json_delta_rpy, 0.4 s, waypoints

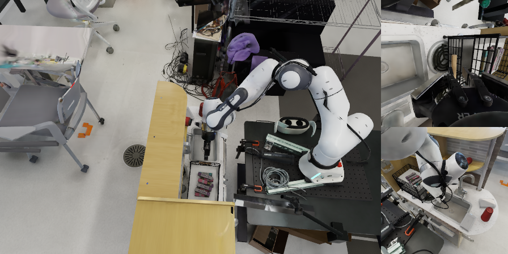R 558 -16 129, -2 62 -78, -2 78 62, 29. Camera 572 594 1469, 6 -51 -86, -99 -12 0

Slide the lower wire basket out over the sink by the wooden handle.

{"arm": {"position": {"x": 0.6, "y": 18.2, "z": -31.1}, "rotation": {"roll": -0.3, "pitch": 0.1, "yaw": -0.1}, "grip": 0.32}}
